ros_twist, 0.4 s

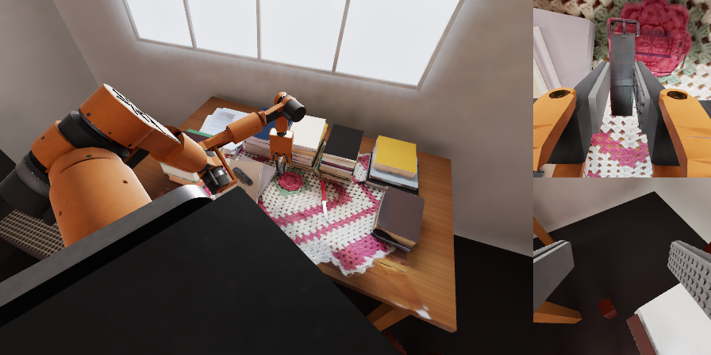R 620 -397 123, 75 0 -66, 1 -100 0, 73. L 534 563 101, 6 1 -100, 57 -82 3, 19. Base. Head 50 49. Camera 31 46 868, 42 50 -76, 77 -63 0

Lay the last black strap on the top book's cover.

right_twist: {linear: {x: 0.000, y: 0.000, z: 0.000}, angular: {x: 0.00, y: 0.00, z: 0.00}}
right_gripper: {position: 0.073}
left_twist: {linear: {x: -0.150, y: 0.104, z: 0.092}, angular: {x: 0.07, y: 0.01, z: 0.91}}
left_gripper: {position: 0.000}
cmd_vel: {linear: {x: 0.000, y: 0.000}, angular: {z: 0.000}}
head: {pan: 0.00, tilt: 0.00}
